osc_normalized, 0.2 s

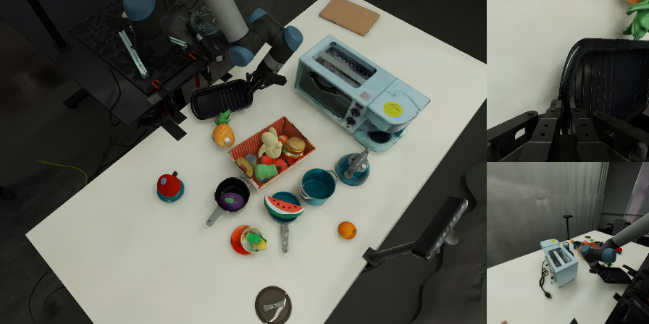R 428 133 60, -30 -40 -86, -50 -70 50, 5. Camera 963 -518 1066, -30 34 -89, 75 67 0

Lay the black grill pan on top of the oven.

[-0.004, 0.006, 0.067, 0.000, 0.000, 0.000, 1.00]
